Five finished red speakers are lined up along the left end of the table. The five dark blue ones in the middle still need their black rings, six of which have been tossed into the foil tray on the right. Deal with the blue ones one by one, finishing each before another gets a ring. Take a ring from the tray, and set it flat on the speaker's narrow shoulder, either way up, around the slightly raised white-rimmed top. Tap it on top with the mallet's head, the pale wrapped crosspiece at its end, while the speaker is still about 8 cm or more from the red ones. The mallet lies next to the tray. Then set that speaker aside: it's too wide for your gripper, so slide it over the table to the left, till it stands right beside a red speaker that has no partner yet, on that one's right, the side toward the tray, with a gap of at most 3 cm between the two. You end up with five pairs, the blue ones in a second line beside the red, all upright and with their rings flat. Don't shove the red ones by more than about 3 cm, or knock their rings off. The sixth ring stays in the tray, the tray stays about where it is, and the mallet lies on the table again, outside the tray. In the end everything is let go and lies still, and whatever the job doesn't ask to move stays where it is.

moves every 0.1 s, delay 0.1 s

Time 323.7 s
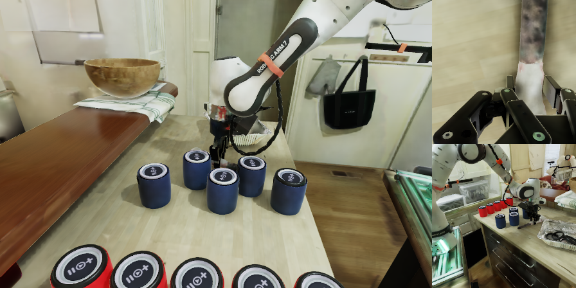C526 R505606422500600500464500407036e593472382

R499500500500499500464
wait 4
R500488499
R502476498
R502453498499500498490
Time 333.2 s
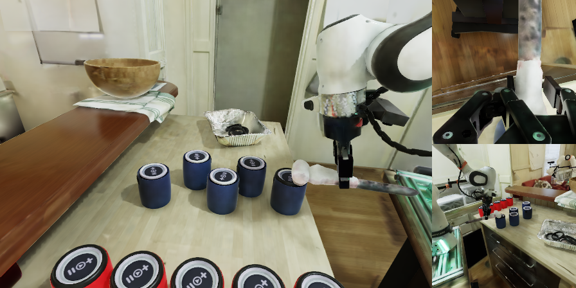C526 R578579363525596489465499406036e647436343

R502480501
R503479500
R503479500
R504480500
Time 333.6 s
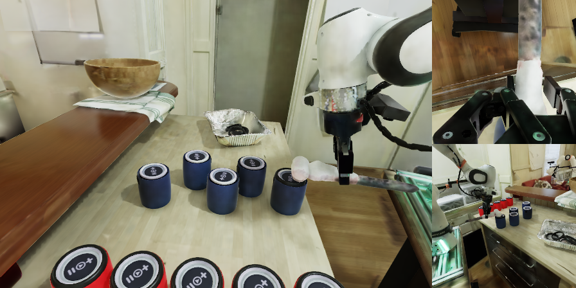C526 R578576363525596490465499406036e649436342

R504483500
R504486500
R504489499
R504490499
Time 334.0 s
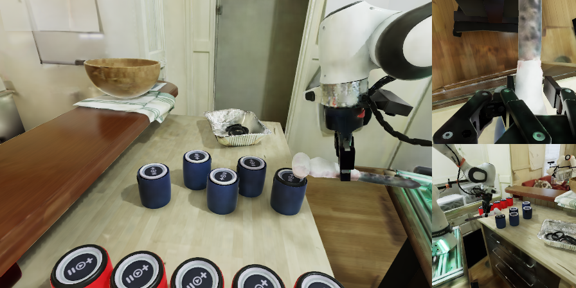C526 R578574363525596490465499406036e651436341

R502492500
R501494500
R500497500
R500499500
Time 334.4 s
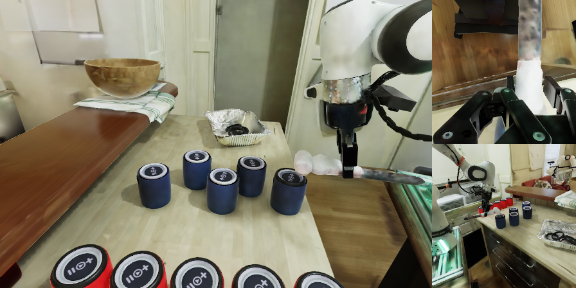C526 R578572363526596490465500406036e653436340

hold
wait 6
R491501509
R481500517501500501490
R470499526
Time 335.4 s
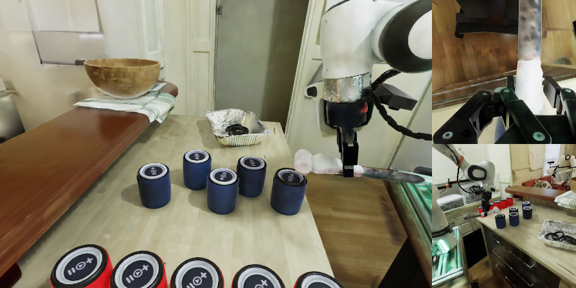C526 R577571364525596491466501406036e652436341

R462499532500500502490
R458500536500500502490
R467503528
R466504528499499502490
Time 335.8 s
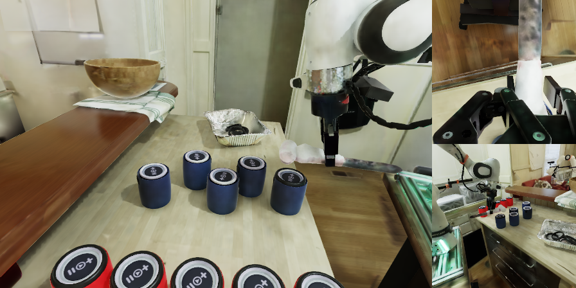C526 R568569373523597493466501406036e646436344

R465504529
R460502533499498503490
R467503527499498502490
R465503528499498502490
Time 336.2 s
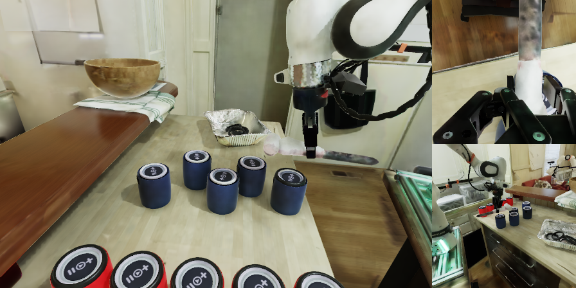C526 R559568380521597493467501406036e639437349

R464504529499498502490
R460503533500498503490
R468503527
R467503529
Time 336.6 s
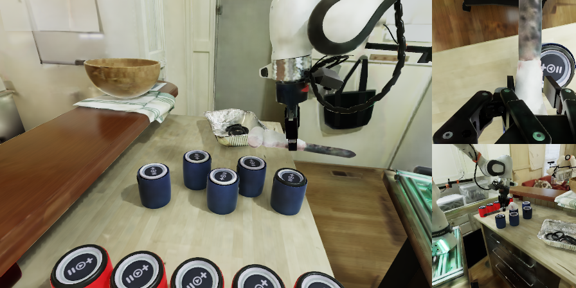C526 R550567388519598495467501405036e632438354

R466503529499498502490
R462502533
R469503527
R468503528499498501490
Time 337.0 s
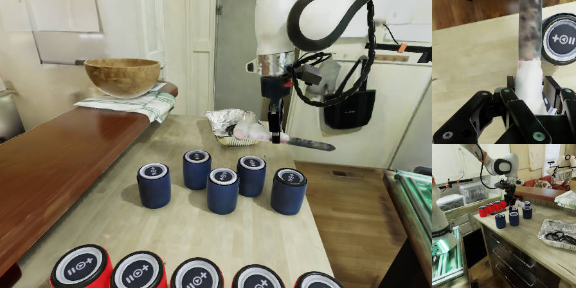C526 R541566396517598495468501405036e626441358

R466503529499498502490
R462502532
R469503527
R467503528499498501490
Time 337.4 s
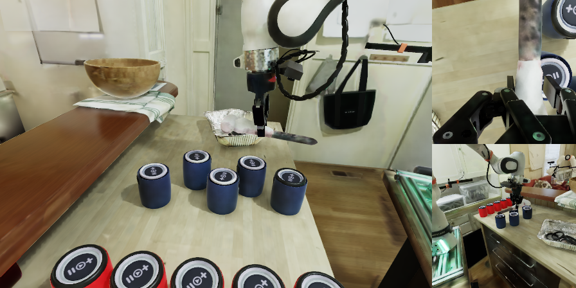C526 R532565403515599496469501405036e620444363

R465504530499498502490
R461503533500498502490
R469504527
R468506528499498501490
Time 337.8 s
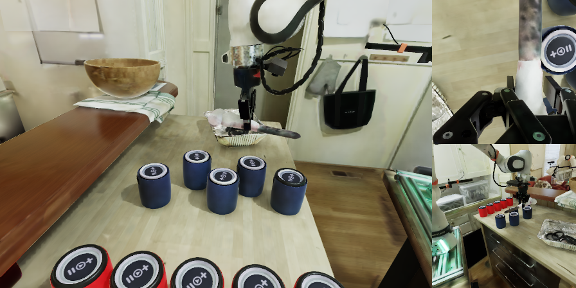C526 R523564411512599497469501405036e614448367

R465508529499497502490
R461509533499497502490
R468509527
R473523523
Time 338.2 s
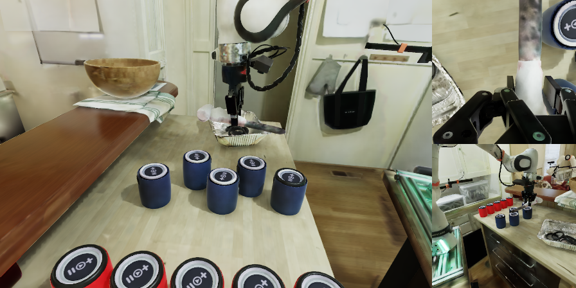C526 R514564418510599498471501404036e608453371

R477536520499498501490
R478546518
R482554515
R485557511
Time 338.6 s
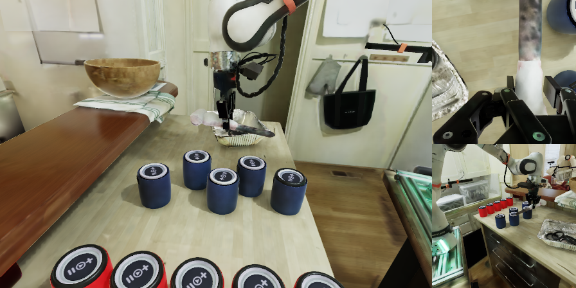C526 R510573422511599497471500404036e602459376

R489559508
R492545506
R493543505
R493540505
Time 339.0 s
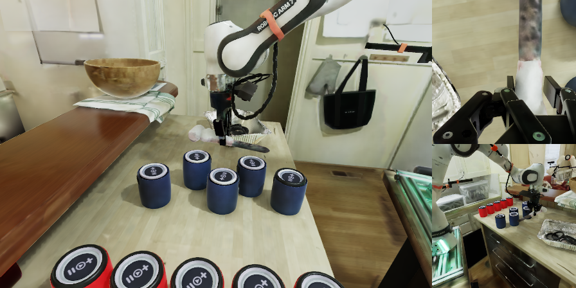C526 R509587423511599497472500404036e597465379

R494540504
R494538504
R494533504
R494528504
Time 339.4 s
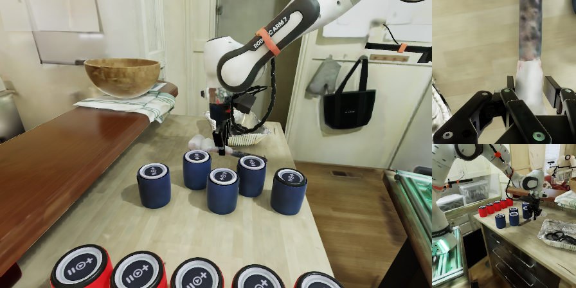C526 R509596423511599496472500404036e595469381

R494524504
R495521503
R495519503
R495518503
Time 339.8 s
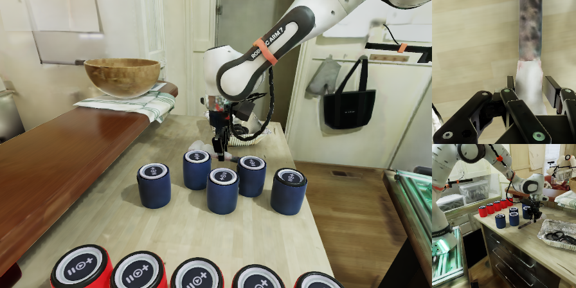C526 R509601424511599496472500404036e593472382

R495518503
R496518503
R496517503
R496514502
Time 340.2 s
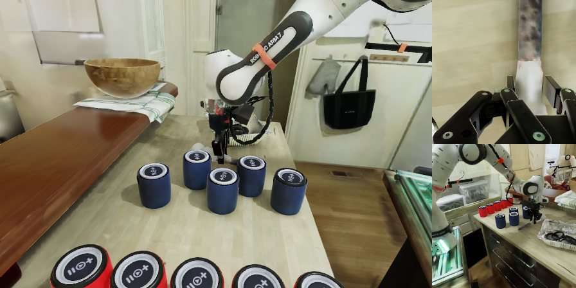C526 R509603424511599496472499404036e593473382

R496511502
R496509502
R496508502
R496508502
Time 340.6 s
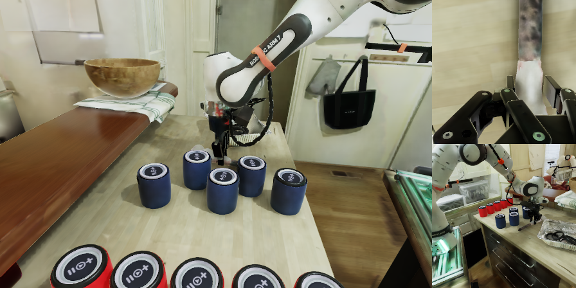C526 R508604424511599496472500404036e592474383

R497508502
R498506501
R499504501
hold
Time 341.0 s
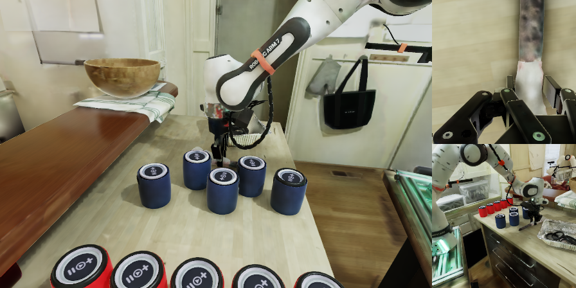C526 R508606424510600497472500404036e592475383

hold
hold
hold
R500500500500500500520
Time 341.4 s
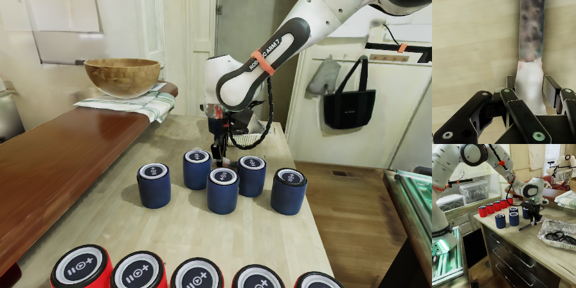C526 R507606424509600497472500404036e592475383

R500500500500500500520
R500500500500500500520
R501501499500500500513
R502502498
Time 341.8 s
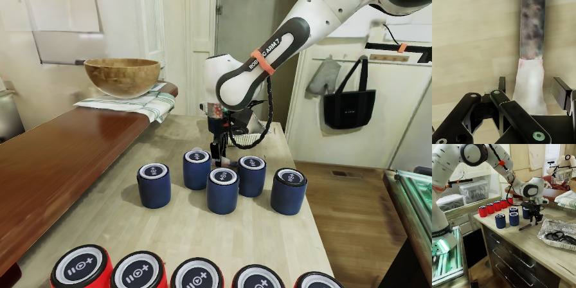C526 R507606425509600498472500404056e592475383

R502502498
R502502498
R502501499
R502501499
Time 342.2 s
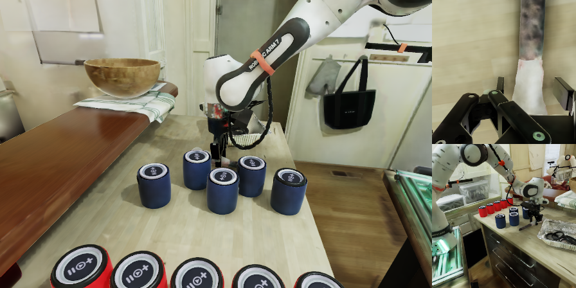C526 R507606425509600497472500404057e592475383

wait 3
R501487499
R501475499
R501452499
R503431498
R506424496498506498466
